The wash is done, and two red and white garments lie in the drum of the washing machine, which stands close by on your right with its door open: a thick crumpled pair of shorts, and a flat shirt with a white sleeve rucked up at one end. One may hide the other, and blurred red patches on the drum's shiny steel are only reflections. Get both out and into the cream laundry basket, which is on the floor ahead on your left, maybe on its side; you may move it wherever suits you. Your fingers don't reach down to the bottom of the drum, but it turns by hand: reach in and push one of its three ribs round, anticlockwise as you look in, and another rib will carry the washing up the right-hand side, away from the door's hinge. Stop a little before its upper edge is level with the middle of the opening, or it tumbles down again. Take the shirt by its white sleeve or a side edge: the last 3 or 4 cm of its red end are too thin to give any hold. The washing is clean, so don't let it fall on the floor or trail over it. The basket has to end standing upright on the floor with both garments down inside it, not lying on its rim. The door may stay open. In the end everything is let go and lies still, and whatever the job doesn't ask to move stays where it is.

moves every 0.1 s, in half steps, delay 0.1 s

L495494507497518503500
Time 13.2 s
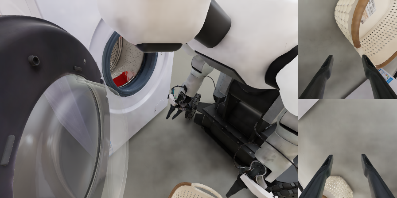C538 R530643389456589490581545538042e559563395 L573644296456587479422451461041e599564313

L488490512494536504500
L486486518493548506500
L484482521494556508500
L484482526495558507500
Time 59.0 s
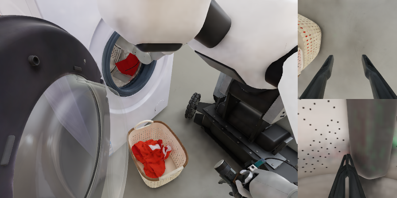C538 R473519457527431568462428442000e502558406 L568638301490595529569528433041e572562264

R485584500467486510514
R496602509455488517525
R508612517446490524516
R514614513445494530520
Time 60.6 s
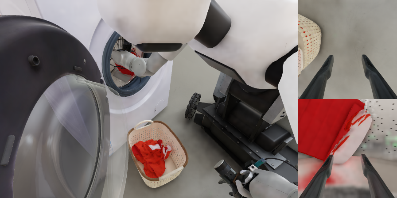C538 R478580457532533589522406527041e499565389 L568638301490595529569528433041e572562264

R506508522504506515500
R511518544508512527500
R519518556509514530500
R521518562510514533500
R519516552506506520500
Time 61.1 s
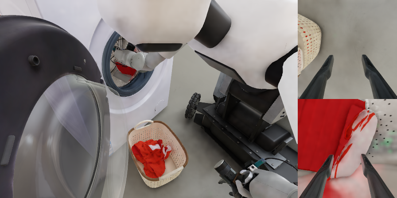C538 R481584468532536588546413518041e499561397 L568638301490595529569528433041e572562264

R515512541501496507500
R512510532499492502500
R513506525
R513506519500496500500
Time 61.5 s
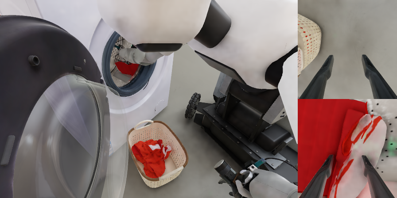C538 R483586474528537589548415520041e500557404 L568638301490595529569528433041e572562264

R512502516
R508502508500498500460
R503500503500500500460
R502502501500500500474
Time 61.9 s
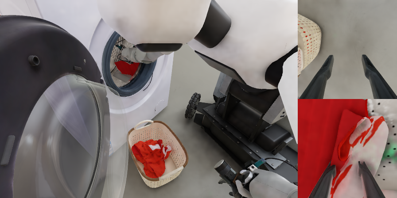C538 R485587477526537589548415521023e501556407 L568638301490595529569528433041e572562264

R503496503500500500483
R503496503501500498483
R504498502503500499483
R504498502
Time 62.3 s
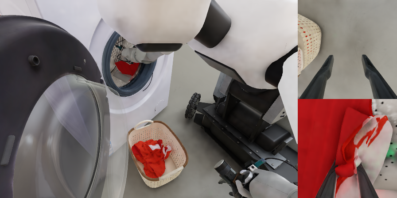C538 R484587476526537589548415522018e501556407 L568638301490595529569528433041e572562264

R504498502
R504498502
R504498502
hold
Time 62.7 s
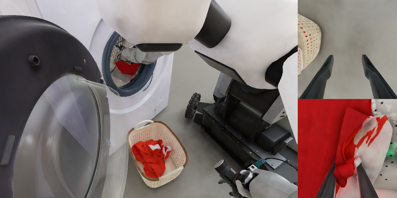C538 R485587477525537589548415521018e501556406 L568638301490595529569528433041e572562264

hold
hold
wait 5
R498488490501504494490
R491476476502506490490
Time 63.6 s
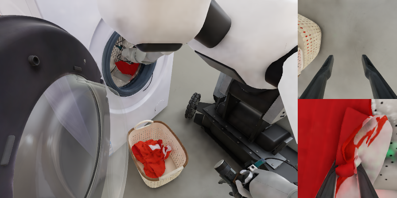C538 R485586476528536589547414520018e501557404 L568638301490595529569528433041e572562264

R486470463503506488490
R487468455504506486490
R472462450508494477490
R458458447510484467490
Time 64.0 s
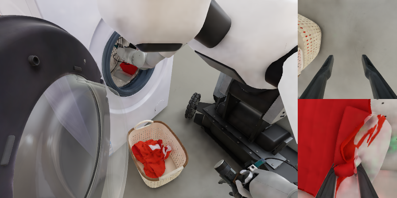C538 R481578467533529590536408516018e499561397 L568638301490595529569528433041e572562264

R443454446514474469490
R429452447517466472490
R427452446517466481490
R431450448515468491490
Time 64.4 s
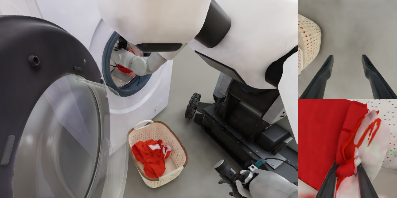C538 R468568456517512598514401510018e498564389 L568638301490595529569528433041e572562264

R441456455512472497490
R452462461511478500490e501502492
R462468468507482503490e502502496
R472472475507484503490
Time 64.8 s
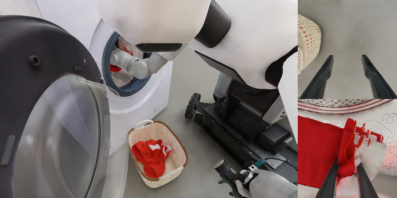C538 R458560449502506600512401506018e498565386 L568638301490595529569528433041e572562264

R485486485504492502490
R493496495
hold
hold
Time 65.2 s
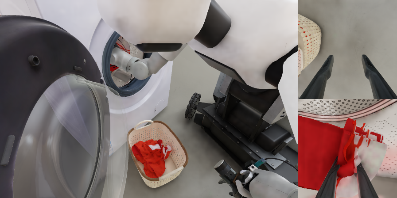C538 R455558446497504600513401504018e498565385 L568638301490595529569528433041e572562264

hold
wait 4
R493500497505484498490
R485498494511470496490
R484500486511460494490
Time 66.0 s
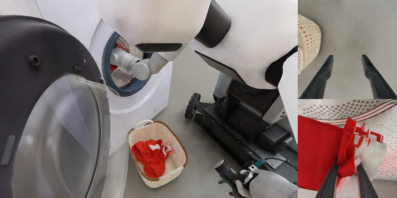C538 R454557446489501599512401502018e500566386 L568638301490595529569528433041e572562264

R482496481513454495490
R485494474513452495490
R488492468512450497490
R494488464514450498490
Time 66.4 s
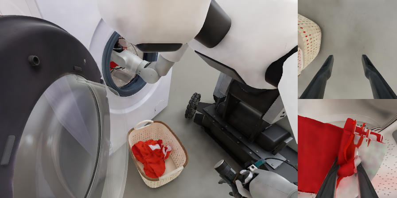C538 R449555440451491587510401496018e510572388 L568638301490595529569528433041e572562264

R498486460516450498490
R505482454517452501490
R510478452521454503490
R519476447524454504490e566498533
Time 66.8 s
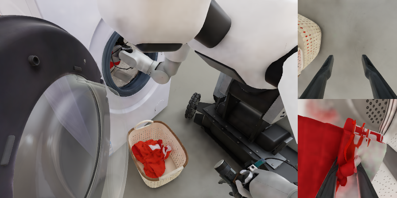C538 R449550430423481561514402487018e522573393 L568638301490595529569528433041e572562264

R528478442526456505490e568492534
R534482437529456504490
R541486433527456503490
R548490431525456502490
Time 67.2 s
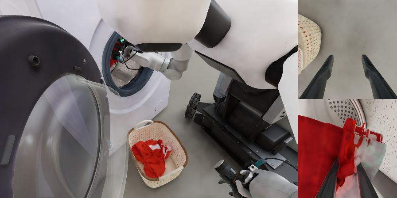C538 R456545416409468527525407474018e535571398 L568638301490595529569528433041e572562264

R551494429524454500490
R553492429523454497490
R553488429523456497490
R551488429521454496490
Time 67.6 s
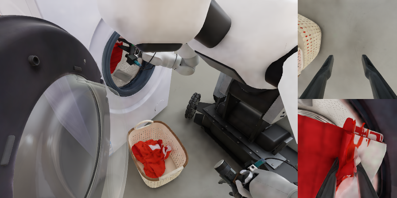C538 R466543400406467488535412469018e548566401 L568638301490595529569528433041e572562264

R549490428517452496490
R547498429513452495490
R549498419511446496490e523464523
R549508412502442495490e516468522
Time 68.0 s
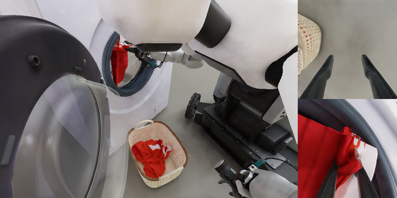C538 R475544388412475459538412472019e554561404 L568638301490595529569528433041e572562264

R547526418499444487490
R542546433496456474490
R542556435494460469490
R542564433493460466490
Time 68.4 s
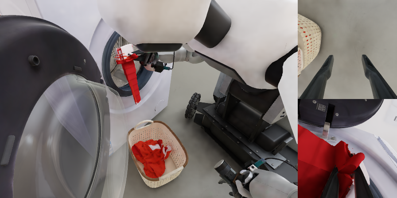C538 R484550371432483429534407489011e556557407 L568638301490595529569528433041e572562264

R543572432494462464490
R547574429501462468490
R550572426507460470490
R555572430514458478490
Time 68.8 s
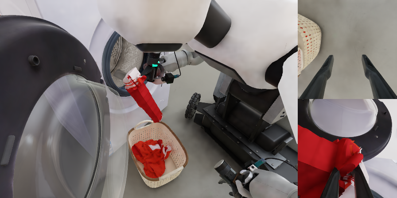C538 R495568354456500410509400496011e554558407 L568638301490595529569528433041e572562264

R559570436517454486490
R556570452523456493490
R552570466528456497490
R544576489532460497490e459508515
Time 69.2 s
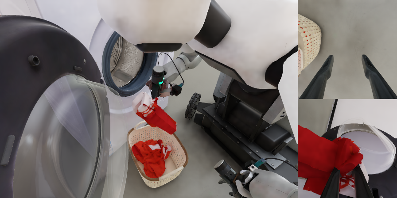C538 R508584343489519403505402480011e548562408 L568638301490595529569528433041e572562264

R537582505536466498490e458504516
R532590521539468500490
R528592530542470499490
R517596525541478501490
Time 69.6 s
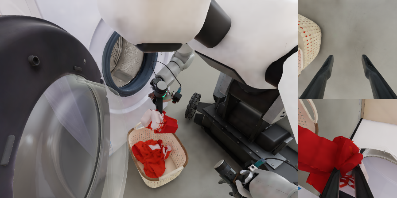C538 R515603347512548413513412454011e540564409 L568638301490595529569528433041e572562264

R508602517539486502490
R503600499536492503490
R503598484531496503490
R510588467525500502490
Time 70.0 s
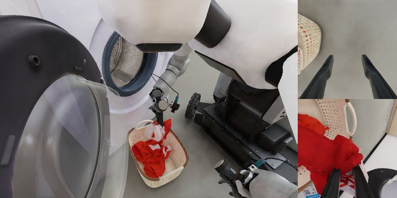C538 R517623349517568429518427434011e536569404 L568638301490595529569528433041e572562264

R517578455522502501490e482532437
R521566452521500503490e482526437
R519560456522498505490
R515550465518500504490
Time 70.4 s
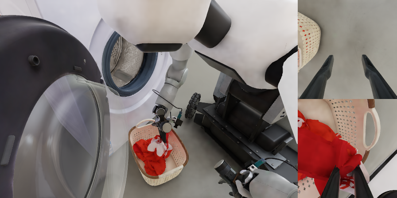C538 R521642341515582445520443420011e532575390 L568638301490595529569528433041e572562264

R510540472518500504490
R507530479515500505490
R507522484513498506490
R504512491507498503490
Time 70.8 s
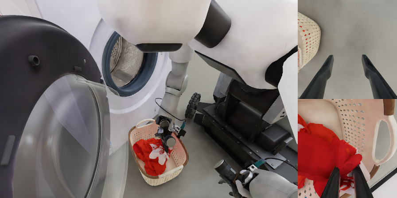C538 R522648337512588455522453414011e531577381 L568638301490595529569528433041e572562264

R503502493
R502498496
R502498496
hold
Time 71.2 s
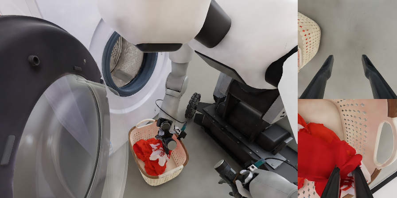C538 R522649336511589456523455414011e530577378 L568638301490595529569528433041e572562264

hold
hold
hold
R491502496498494505490
R482502492496486514490
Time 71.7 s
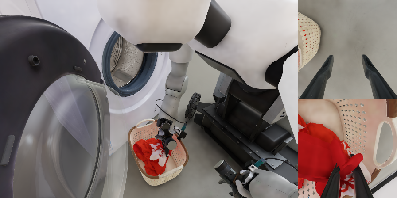C538 R522650336511589456525455414011e530577378 L568638301490595529569528433041e572562264

R472500483496482520490
R469498480494482519490
R471498481493484516490
R474498484494486515490
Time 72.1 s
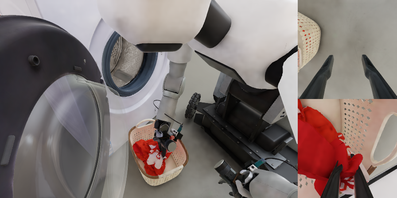C538 R518650334506589454540456420011e527577376 L568638301490595529569528433041e572562264

R479496484496488514491
R480496485497490512491e476498496
R488498493497494507491e480498500
R489500504
